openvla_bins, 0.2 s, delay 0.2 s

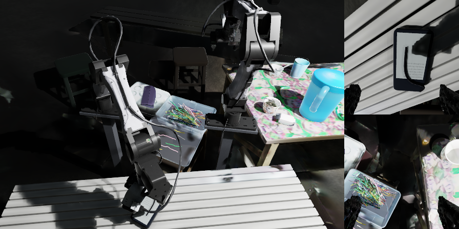R 233 -299 1041, 0 36 93, 100 2 0, 92. L -71 266 744, 3 78 63, -89 -27 37, 92. Camera 1229, 0 -74 -67

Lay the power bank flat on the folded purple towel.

128 128 128 128 128 128 250 128 128 129 128 127 127 252
